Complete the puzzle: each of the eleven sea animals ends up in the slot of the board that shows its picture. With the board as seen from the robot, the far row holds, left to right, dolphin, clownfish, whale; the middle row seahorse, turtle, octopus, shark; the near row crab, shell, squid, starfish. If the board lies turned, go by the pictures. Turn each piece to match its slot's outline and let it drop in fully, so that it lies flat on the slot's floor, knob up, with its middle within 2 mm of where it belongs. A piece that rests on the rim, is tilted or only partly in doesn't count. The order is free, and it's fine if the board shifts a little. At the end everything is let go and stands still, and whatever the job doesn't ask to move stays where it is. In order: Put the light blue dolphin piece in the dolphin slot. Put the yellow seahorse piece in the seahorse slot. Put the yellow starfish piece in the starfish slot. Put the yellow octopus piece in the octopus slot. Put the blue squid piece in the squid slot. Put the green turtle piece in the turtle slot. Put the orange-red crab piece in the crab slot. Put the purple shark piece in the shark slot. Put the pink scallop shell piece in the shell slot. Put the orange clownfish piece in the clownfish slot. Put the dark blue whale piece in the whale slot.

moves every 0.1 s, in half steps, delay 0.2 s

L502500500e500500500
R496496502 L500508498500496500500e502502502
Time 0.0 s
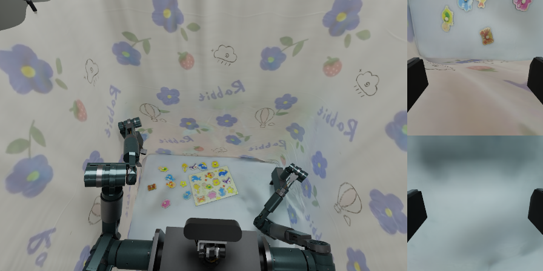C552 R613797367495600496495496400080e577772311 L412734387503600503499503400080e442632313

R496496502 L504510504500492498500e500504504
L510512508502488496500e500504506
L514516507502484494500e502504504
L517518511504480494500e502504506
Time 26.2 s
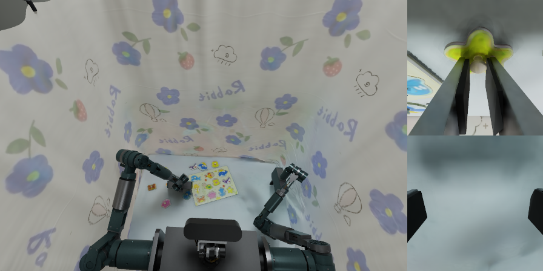C552 R613797367495600496495496400080e577772311 L465811387502587549400500504011e436666345

L500500500500500500490
L500500500500500500490
hold
hold
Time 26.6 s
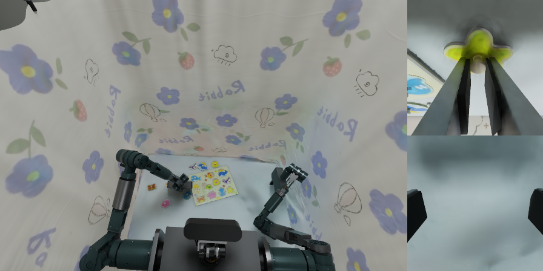C552 R613797367495600496495496400080e577772311 L465810387502587549400500505011e436666345

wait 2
L500484500
L500468500
L510456502502502500490e466474498
L520454499502504500490e460478500
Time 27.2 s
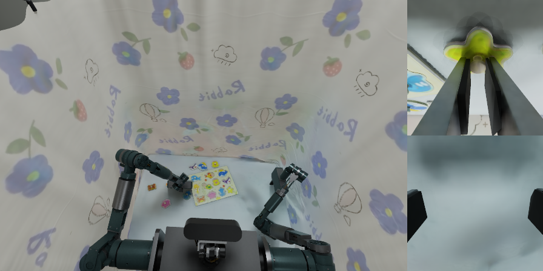C552 R613797367495600496495496400080e577772311 L465808387502587548400500504011e435664344

L562470495502512498490
L598484494504520498490
L618494491504522500490e530528505
L630500488506524500490e527542511
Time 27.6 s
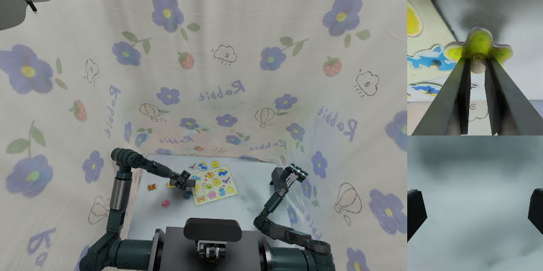C552 R613797367495600496495496400080e577772311 L474801387506587550401500511011e434661343

L632504486504526498490
L629502484504526498490
L630500488504524498490e532550507
L634502486504526498490e525564513
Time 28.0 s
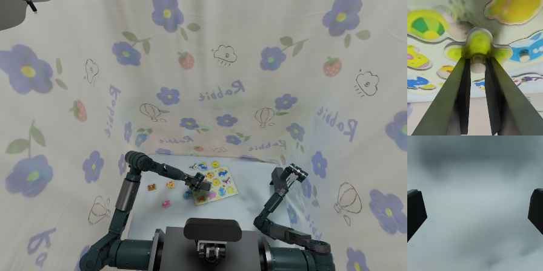C552 R613797367495600496495496400080e577772311 L505800384517584551405500531011e443670344

L631506484504524496490
L630506486504524496490
L624514486504522496490e524588507
L610520487504520498490e499624522
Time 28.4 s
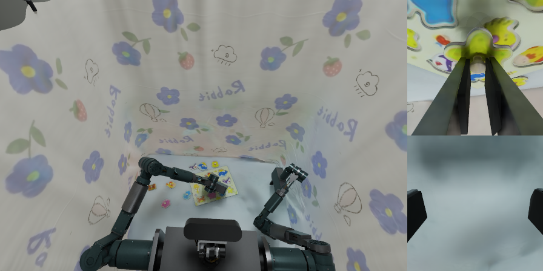C552 R613797367495600496495496400080e577772311 L530800382527582550412500547011e449680344

L571520485498512498490
L536514488496506496490
L512508495
L498508494e484534509
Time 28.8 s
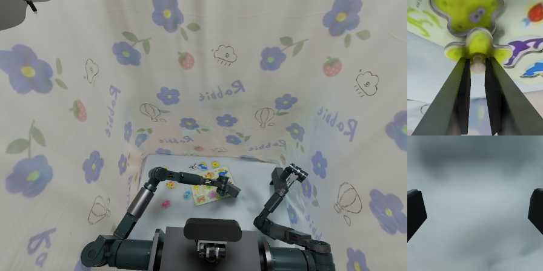C552 R613797367495600496495496400080e577772311 L549803380534581547418501558011e452698346

L496508494e480538511
L496510490
L496508490
L496506492e488526505
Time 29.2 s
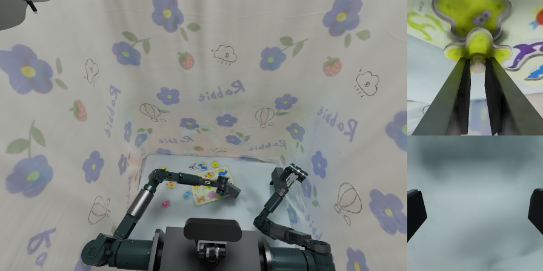C552 R613797367495600496495496400080e577772311 L549805379535581547419501558011e450703347

L498504496e488526505
L500504496
hold
hold
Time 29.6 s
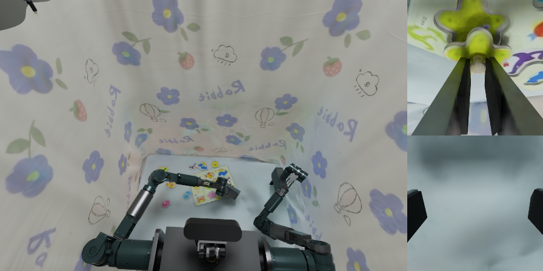C552 R613797367495600496495496400080e577772311 L548806378535581547419501558011e448706348

hold
L502502496
L504506490500500502490
L499508488
L496508490e488530505
L494508494e482536505
L498510492
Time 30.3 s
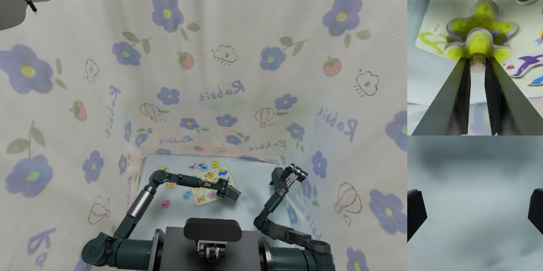C552 R613797367495600496495496400080e577772311 L548807377534581548419500558011e449708348

L498506494
L496504494
L496504496e488526503
L498502498e484532503
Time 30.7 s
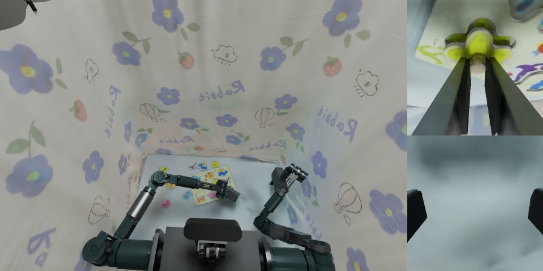C552 R613797367495600496495496400080e577772311 L548808375535581547419501559011e447711348

L498502494
L498502492
L498500496
Le496510500
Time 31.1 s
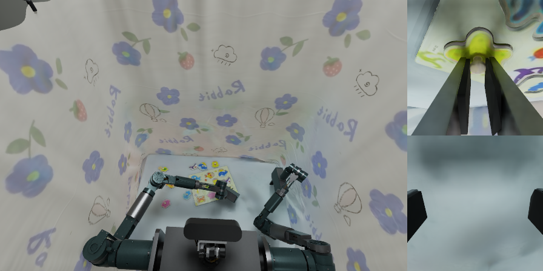C552 R613797367495600496495496400080e577772311 L547808375535581547419501559011e445715349

L500500502500500500524e496510500
L500502498500500500524
L500500500500500500511
hold
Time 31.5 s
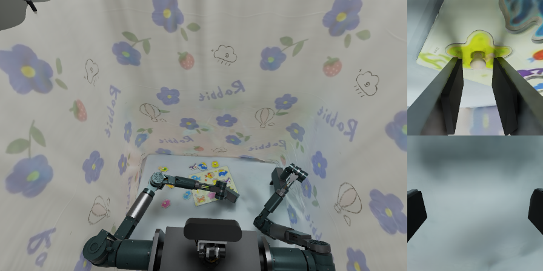C552 R613797367495600496495496400080e577772311 L547809374535581547419501559028e444716349

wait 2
L500488500
L500476500
L492458500
L484444503
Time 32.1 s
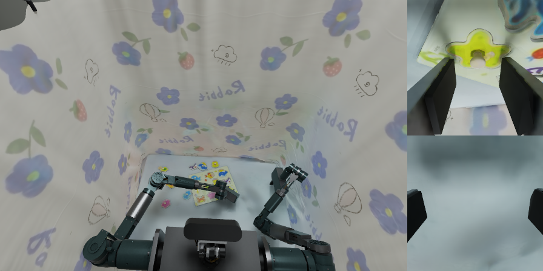C552 R613797367495600496495496400080e577772311 L547807374535581547419501558034e442715350

L470450505e461484516
L458458504e451488518
L464474504
L468486503
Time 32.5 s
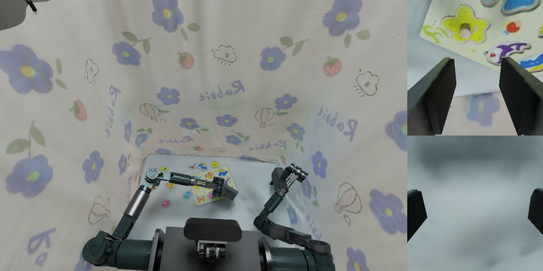C552 R613797367495600496495496400080e577772311 L542797374535581547419501559034e438711352

L484494503
L496498502
hold
hold
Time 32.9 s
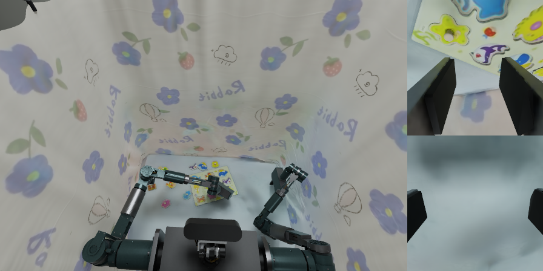C552 R613797367495600496495496400080e577772311 L536795374534581547419501559034e432709354

L498500508500498500500
L495500518500496500500
L485500557496490502500
L476500589494484504500
L469498613496480504500
L467500618494480504500
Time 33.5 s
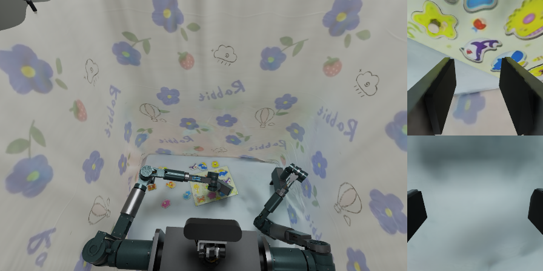C552 R613797367495600496495496400080e577772311 L534795382531583547416501554034e431709354

L467504620494480502500
L467508620494480502500
L471520607492480502500
L474530599494482502500
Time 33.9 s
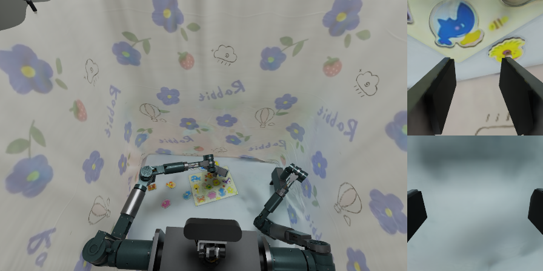C552 R613797367495600496495496400080e577772311 L527795409521585548409500541034e432711354

L483524559496490502500e537516484
L491514526498494500500
L497506512
hold
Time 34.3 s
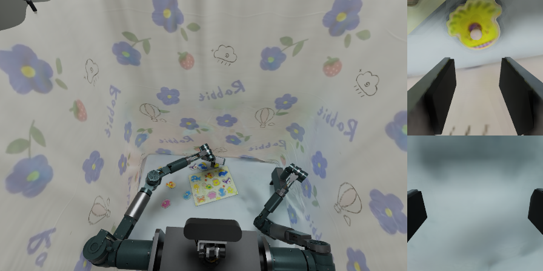C552 R613797367495600496495496400080e577772311 L522799426515587546405501531034e439716351

hold
hold
L500514500
L500526500
L502538498
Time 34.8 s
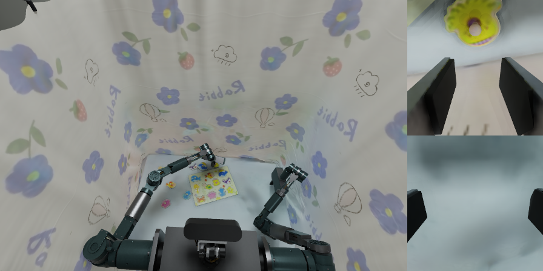C552 R613797367495600496495496400080e577772311 L522800427515587546405501530034e440717350

L502544498
L502536498
L500526498
L500516498
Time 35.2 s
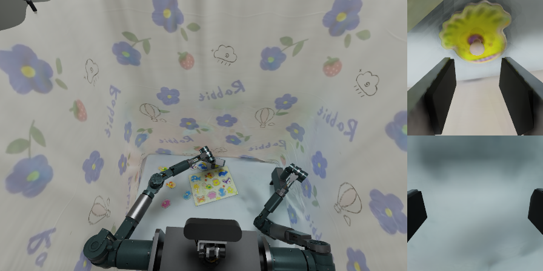C552 R613797367495600496495496400080e577772311 L523807427515587546405501530034e442721349

L500510498
L500504500500500500466
L500502500500500500466
L500500500500500500488
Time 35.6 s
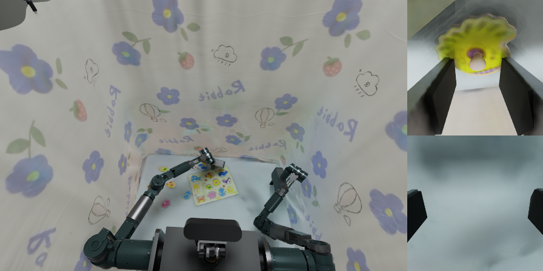C552 R613797367495600496495496400080e577772311 L523810427515587546405501530012e443723348

L500500500500500500490
L500500500500500500490
L500500500500500500490
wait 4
L500484500
L500468500
L498458494
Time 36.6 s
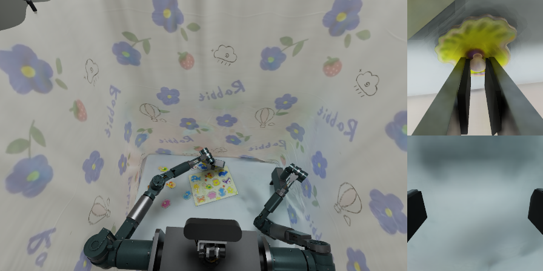C552 R613797367495600496495496400080e577772311 L523810426515587546405501530011e442722348

L497454486500498502490
L494468452500492506490
L490482420502488508490
L490494402502488510490
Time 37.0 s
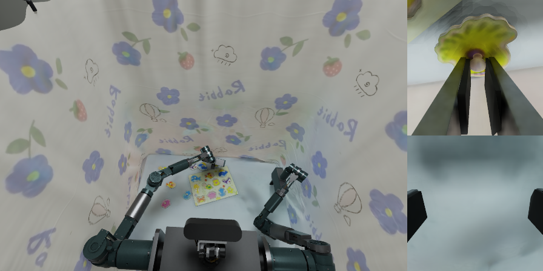C552 R613797367495600496495496400080e577772311 L522803423513588546404500528011e440717350

L487500396500486510490
L487508398500488510490
L492512406500490508490
L495510440500492506490e518490493
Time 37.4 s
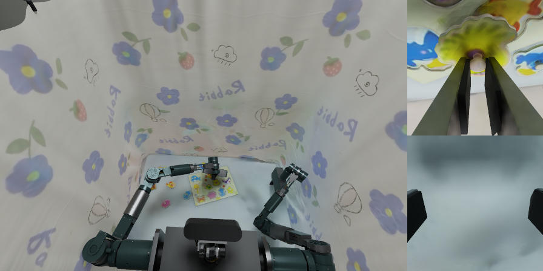C552 R613797367495600496495496400080e577772311 L519802402502588547402493517011e439710352

L499506472e512496495
L503504488
L506506500
L508506500
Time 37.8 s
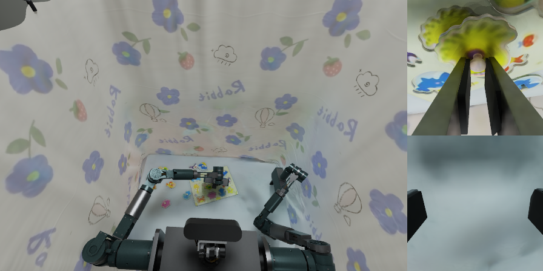C552 R613797367495600496495496400080e577772311 L519804390497588547401489513011e443709350

L508506500
L508508502
L508508500e506522496
L506504500e502518498
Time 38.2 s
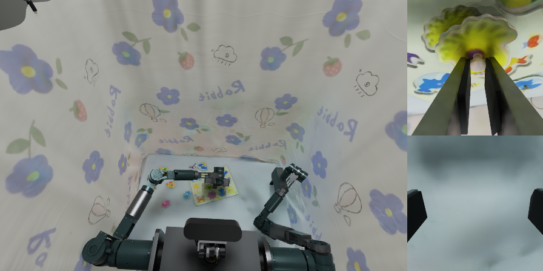C552 R613797367495600496495496400080e577772311 L520805391496588548401489513011e444710350

L504502498
hold
hold
hold
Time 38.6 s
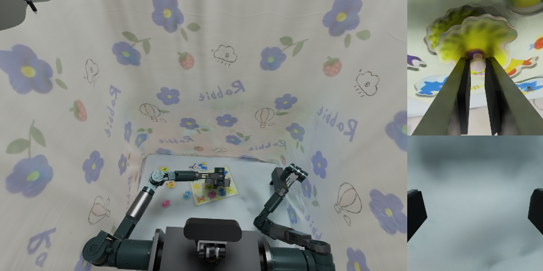C552 R613797367495600496495496400080e577772311 L521806391496588548401489513011e445712349

L502506500
L506512498
L506512498
L506508498
L506506500
L506504502e502518496
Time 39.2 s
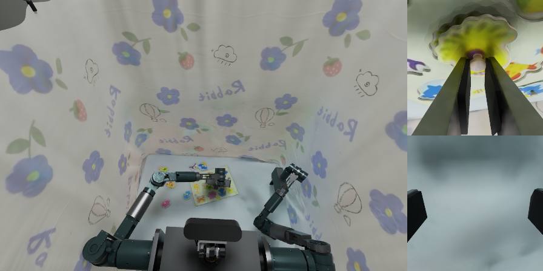C552 R613797367495600496495496400080e577772311 L522807390496588547401489513011e445713349

L504502500e502518496
L506504498
L506502500
L506500500
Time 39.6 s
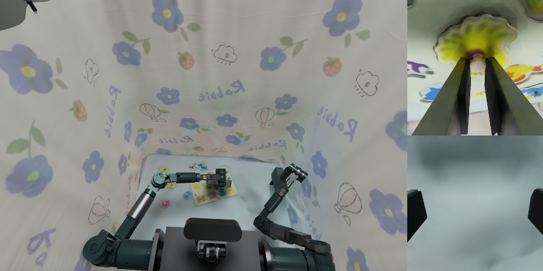C552 R613797367495600496495496400080e577772311 L523808390496588548401489513011e446716348

hold
hold
L500500500500500500524
L500500500500500500524
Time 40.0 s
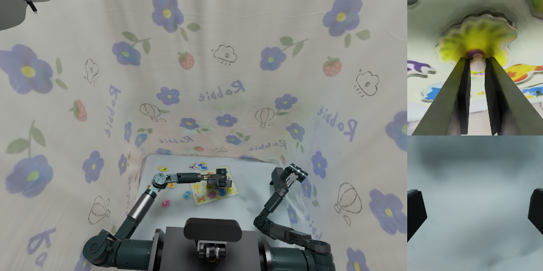C552 R613797367495600496495496400080e577772311 L524808391496588548401489513011e447716348

L500500500500500500511
hold
hold
hold
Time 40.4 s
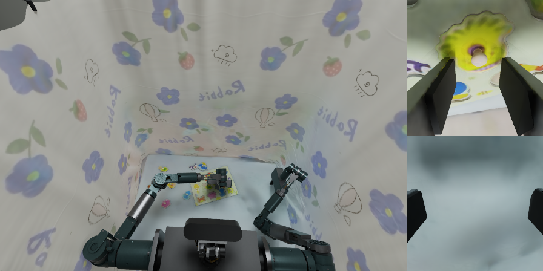C552 R613797367495600496495496400080e577772311 L524808391496588548401489513034e447716348

L500488500
L500474500
L492456498
L486446493e477478513
L473450489e465478518
L465460482
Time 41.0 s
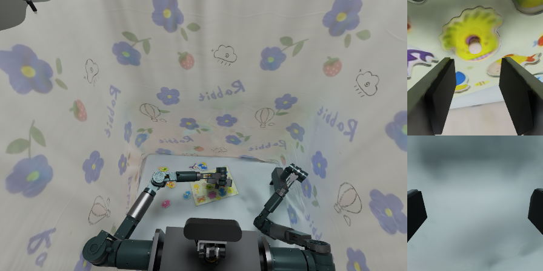C552 R613797367495600496495496400080e577772311 L523802389496588547402488513034e445713349

L465472486
L473486489
L486494495
L496498500
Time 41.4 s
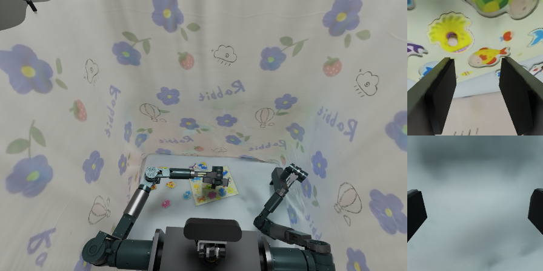C552 R613797367495600496495496400080e577772311 L516795385496588547402489513034e437708352

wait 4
L500500498e502500500
L500502496498502502500e502498500
L500504492496506504500e502496500
L499504484494510506500e502492500
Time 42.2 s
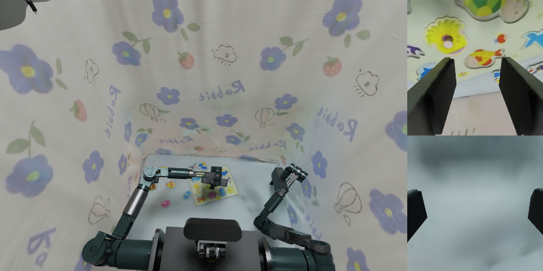C552 R613797367495600496495496400080e577772311 L515794385496588547402489514034e436708353

L499506480494514508500e502490500
L499508476492518508500e502488500
L495510470490520510500e502484500
L493510468491520512500e504482500
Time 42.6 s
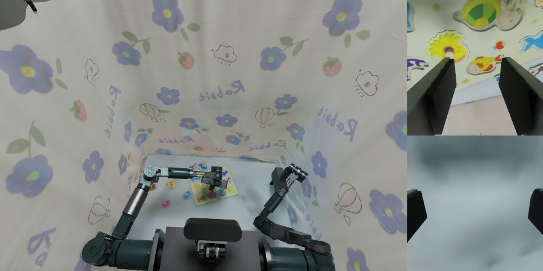C552 R613797367495600496495496400080e577772311 L515795382496590544404485522034e437706353

L492512464489524513500e506482498
L490512460487526513500e504478500
L486512459487528515500e506478498
L484512455485530515500e506476498
